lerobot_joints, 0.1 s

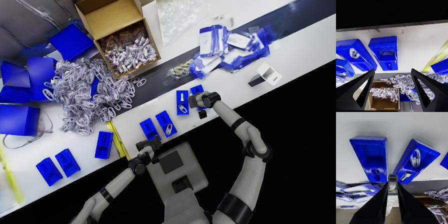R joints -54 55 -62 -76 -80 -48 -21, 476 -331 96, 25 -2 -97, 8 100 0, 20. L joints -61 38 -90 -112 -66 -7 -59, 372 21 95, 38 -3 -93, 7 100 0, 89. Camera 380 -109 1079, 10 -5 -99, -44 -90 0
{"right_j1.pos": -53.6, "right_j2.pos": 54.8, "right_j3.pos": -62.2, "right_j4.pos": -75.9, "right_j5.pos": -80.2, "right_j6.pos": -47.7, "right_j7.pos": -21.4, "right_grip.pos": 22, "left_j1.pos": -61.1, "left_j2.pos": 38.1, "left_j3.pos": -90.3, "left_j4.pos": -112.3, "left_j5.pos": -65.9, "left_j6.pos": -7.1, "left_j7.pos": -58.8, "left_grip.pos": 98}

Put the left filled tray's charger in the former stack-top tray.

{"right_j1.pos": -54.7, "right_j2.pos": 55.0, "right_j3.pos": -64.0, "right_j4.pos": -80.6, "right_j5.pos": -76.9, "right_j6.pos": -46.2, "right_j7.pos": -25.2, "right_grip.pos": 18, "left_j1.pos": -65.2, "left_j2.pos": 43.5, "left_j3.pos": -90.4, "left_j4.pos": -115.7, "left_j5.pos": -64.9, "left_j6.pos": -10.6, "left_j7.pos": -56.6, "left_grip.pos": 100}
